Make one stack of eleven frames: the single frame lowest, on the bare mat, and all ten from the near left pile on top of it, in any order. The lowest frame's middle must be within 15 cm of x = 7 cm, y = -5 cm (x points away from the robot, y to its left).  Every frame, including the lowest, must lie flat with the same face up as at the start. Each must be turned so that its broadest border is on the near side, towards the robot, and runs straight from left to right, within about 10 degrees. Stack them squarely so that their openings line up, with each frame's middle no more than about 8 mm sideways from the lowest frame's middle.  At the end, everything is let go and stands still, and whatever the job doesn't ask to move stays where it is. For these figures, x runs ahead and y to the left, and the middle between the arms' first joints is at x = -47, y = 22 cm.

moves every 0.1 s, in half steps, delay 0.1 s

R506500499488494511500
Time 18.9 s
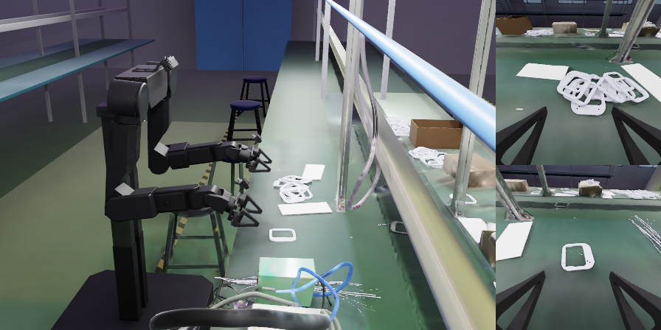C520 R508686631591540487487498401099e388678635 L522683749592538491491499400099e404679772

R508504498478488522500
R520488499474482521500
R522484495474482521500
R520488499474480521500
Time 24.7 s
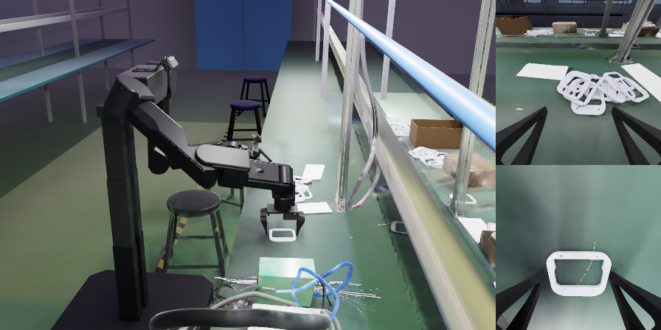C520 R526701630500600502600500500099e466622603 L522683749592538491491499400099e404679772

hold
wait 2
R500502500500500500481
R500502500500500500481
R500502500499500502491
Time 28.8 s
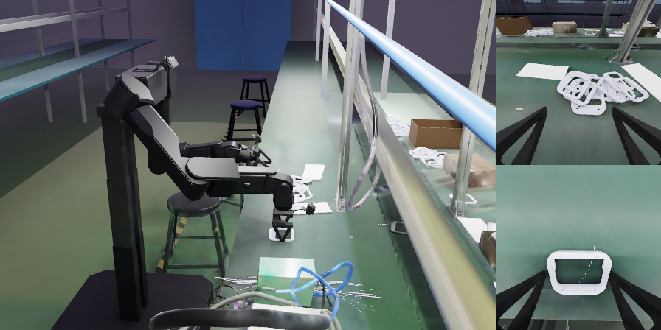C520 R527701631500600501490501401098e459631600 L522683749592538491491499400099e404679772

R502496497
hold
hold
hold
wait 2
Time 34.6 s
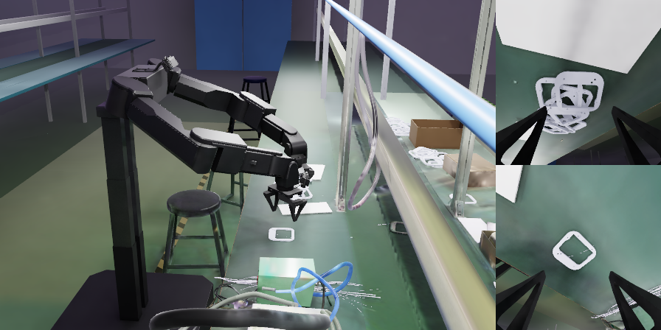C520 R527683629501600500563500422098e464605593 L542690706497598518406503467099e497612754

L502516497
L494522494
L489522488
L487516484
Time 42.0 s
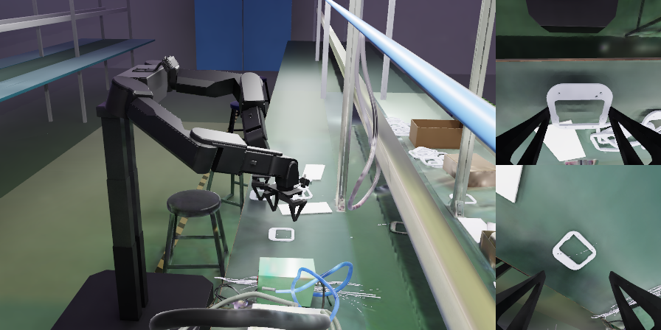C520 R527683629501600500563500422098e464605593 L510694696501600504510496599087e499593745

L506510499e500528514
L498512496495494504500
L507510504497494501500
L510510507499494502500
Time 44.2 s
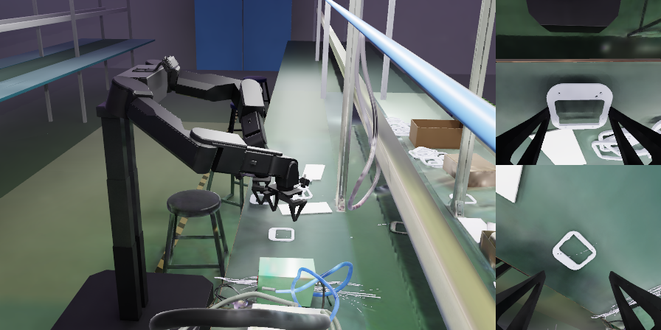C520 R527683629501600500563500422098e464605593 L511698696500600503509497600087e499600748

hold
hold
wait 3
L500508500
L498512499498502499500
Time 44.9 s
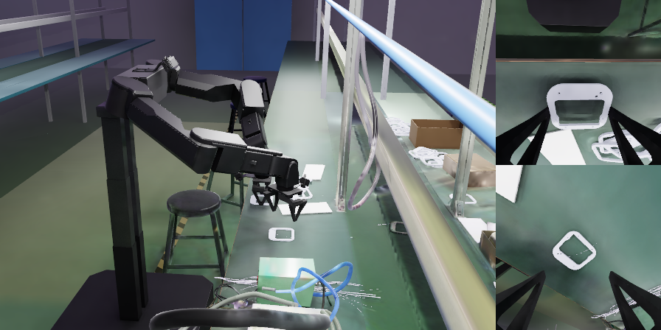C520 R527683629501600500563500422098e464605593 L511698696501600502509498600087e499600748

L497514501
L494510501
L499504502
hold
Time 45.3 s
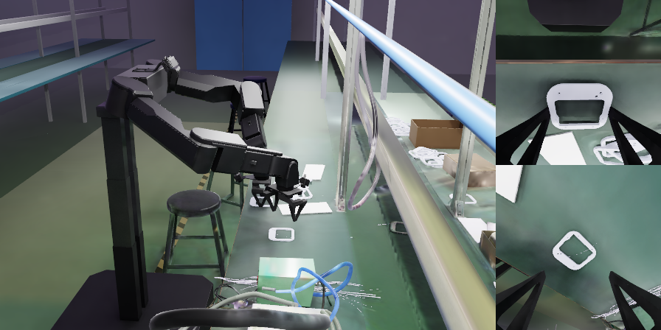C520 R527683629501600500563500422098e464605593 L511700696501600501510499600087e499602748

hold
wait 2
L501502503502502501514
L499502502500502500514
L502498501501500498510
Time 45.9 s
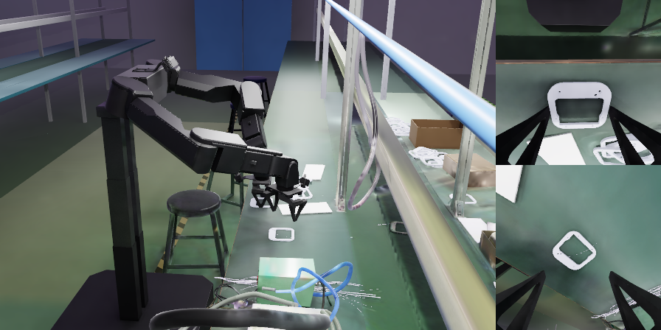C520 R527683629501600500563500422098e464605593 L511701696501600502510498599094e499602747

hold
L498498496
L499498494
L498498496
L499498497
L499498494
L499498497
L499498497
L499494497
L501490498
L503484499
L504476498
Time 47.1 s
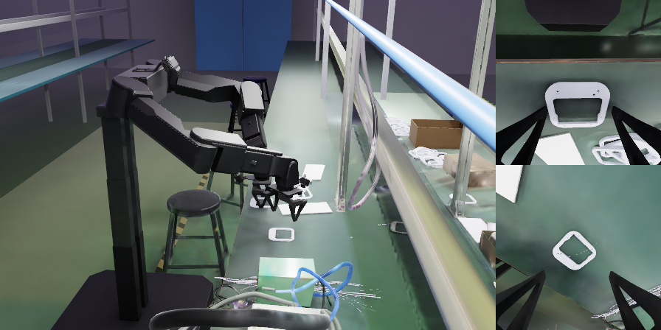C520 R527683629501600500563500422098e464605593 L511701697501600503510497599099e499601747

L504454498
L504438498
L530440505500492500500e503466517
L558454521503482499500e501472513
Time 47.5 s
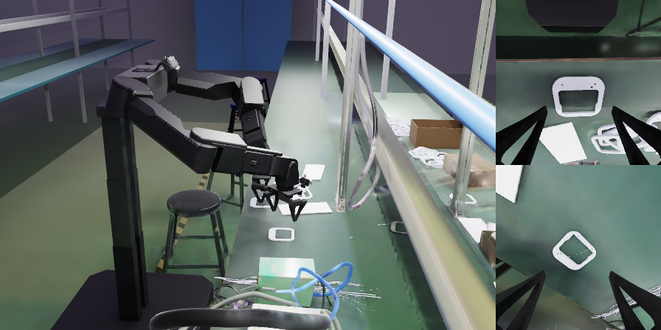C520 R527683629501600500563500422098e464605593 L511693696500600504510496599099e499597747

L574468530505478496500
L587476538508476496500
L590482538509476494500
L586490537512476493500
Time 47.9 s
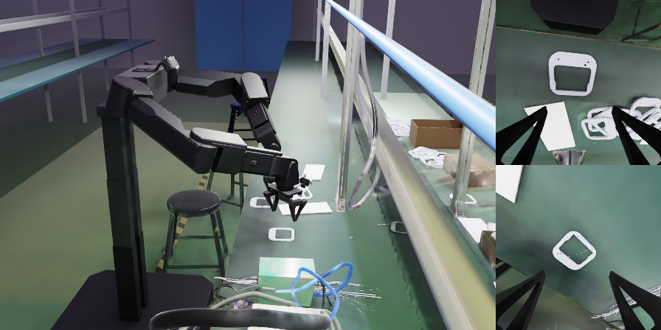C520 R527683629501600500563500422098e464605593 L522688700498600506498493600099e500593747

L583494531512478493500
L586494530510478492500e497510469
L588494534510478492500e495518471
L574508532508476496500
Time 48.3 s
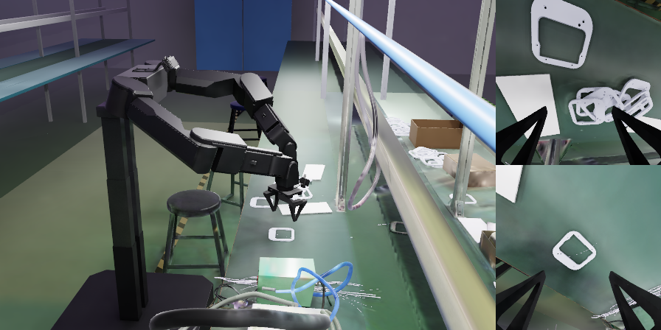C520 R527683629501600500563500422098e464605593 L537686705499599514485486598099e499593741

L556526527507480497500
L542528523508484498500
L539520528509486497500
L536512526508488496500e492536480
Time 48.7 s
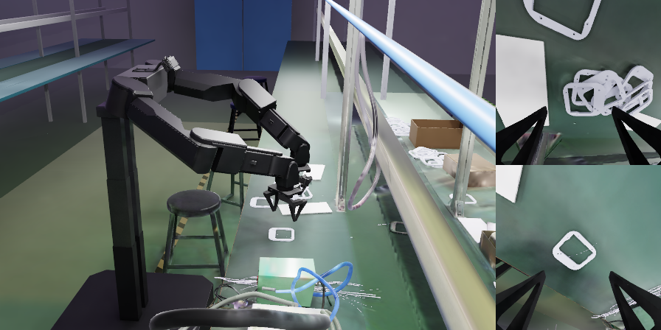C520 R527683629501600500563500422098e464605593 L546688708498599516474484595099e497598733

L520516520504492498500e496536499
L497530505493492503500
L492530504
L497522508
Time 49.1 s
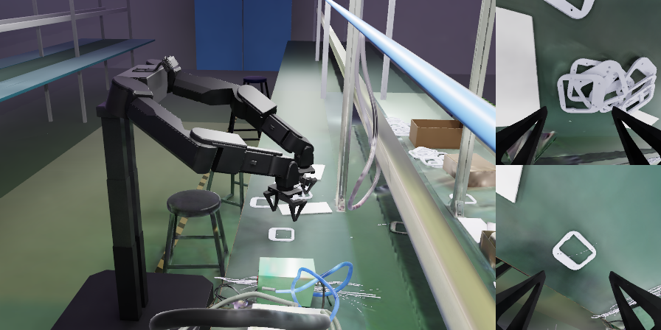C520 R527683629501600500563500422098e464605593 L550691711499598519471481594099e496603731

L502514508
L498516506
L497520505
L496522502
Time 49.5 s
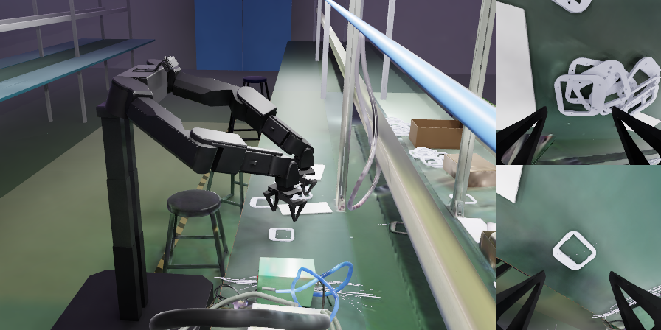C520 R527683629501600500563500422098e464605593 L550693712499598519471481594099e496604731

L496516502
L498508503e498514506
L498504503
L491512499495496504500
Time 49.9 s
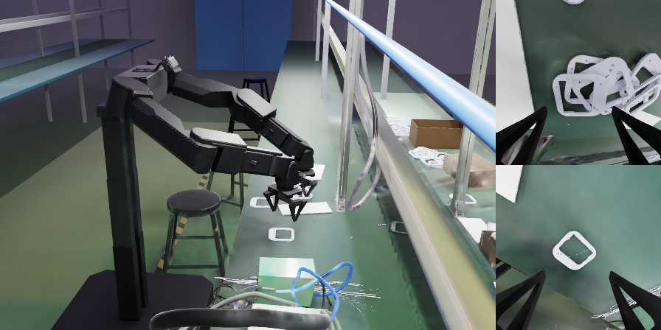C520 R527683629501600500563500422098e464605593 L551694712501598520472481594099e496606731

L492512504
L499508509
L502502508
L503500507
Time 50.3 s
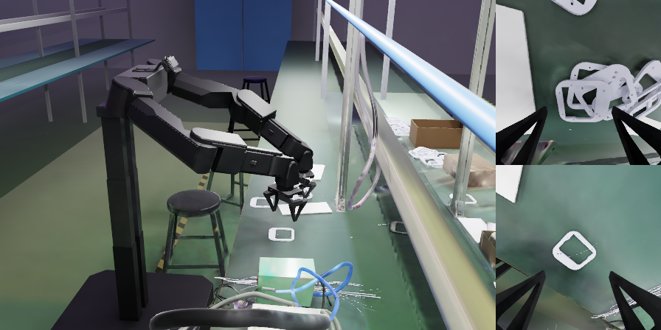C520 R527683629501600500563500422098e464605593 L549695711499598519471482594099e496607731

L501500506
L501500506
L499500504
hold
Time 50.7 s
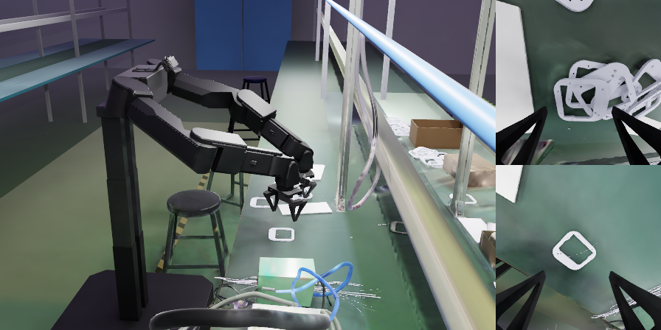C520 R527683629501600500563500422098e464605593 L550695712499598519470482594099e496607731

hold
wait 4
L500506500
L499512502502500501500
L497516505
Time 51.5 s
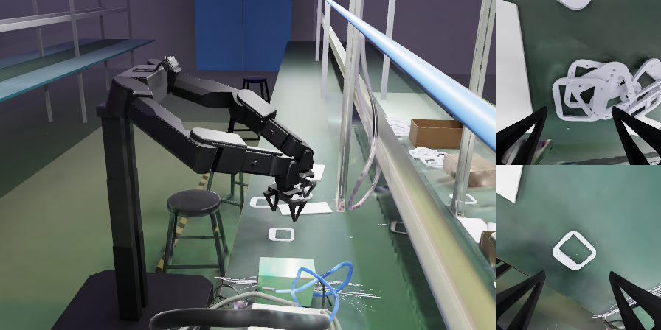C520 R527683629501600500563500422098e464605593 L550696712499598519470482594099e496607732

L499516504
L501512498
L504506498
L503502495
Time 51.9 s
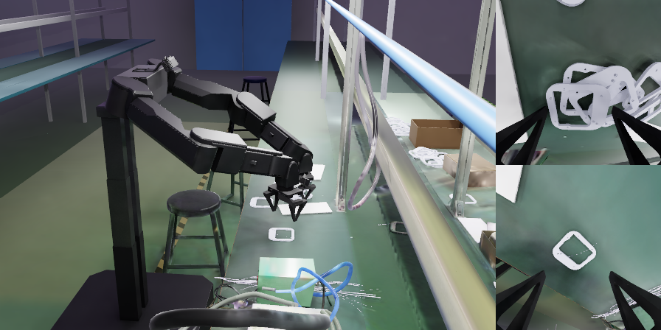C520 R527683629501600500563500422098e464605593 L549699714497598519470481593099e495609732

L502500494
L500500493
L500500493
L500500493
L501500496
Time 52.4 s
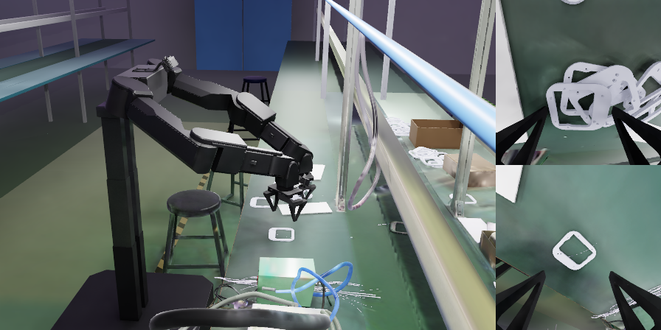C520 R527683629501600500563500422098e464605593 L549699713498598519470482594099e495609731

hold
hold
hold
hold
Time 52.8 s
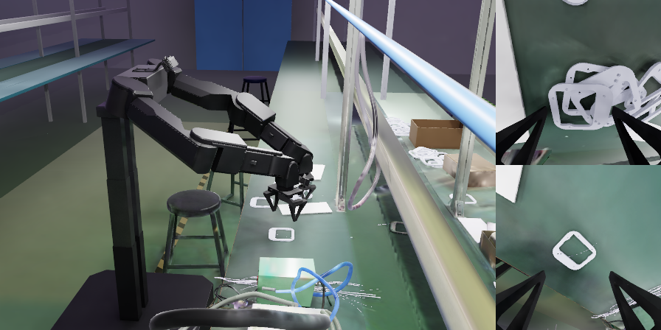C520 R527683629501600500563500422098e464605593 L549699713498598519470481593099e495610730

hold
L500500500499500502479
L500500500499500502479
L500500500500500500490
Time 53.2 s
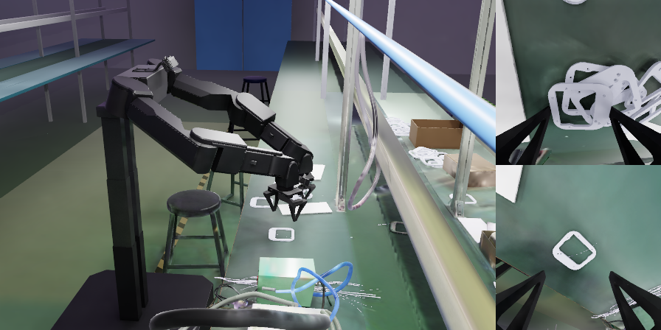C520 R527683629501600500563500422098e464605593 L550699713498598519470481594087e495610730

L498500499500500500494
L497500498500500500494
L499500497500500500494
L498500496499500502504
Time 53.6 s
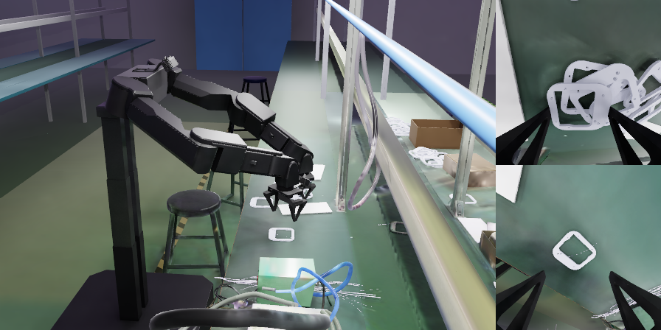C520 R527683629501600500563500422098e464605593 L550699714498598519469481593086e495610730

hold
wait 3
L501492498
L499484497
L504456498
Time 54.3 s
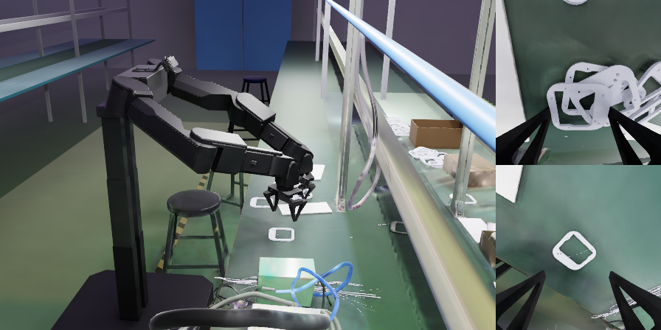C520 R527683629501600500563500422098e464605593 L549699713498598520469481593086e495609730

L505430496
L503428499496486492500
L491444496493472488500
L461474479488470497500
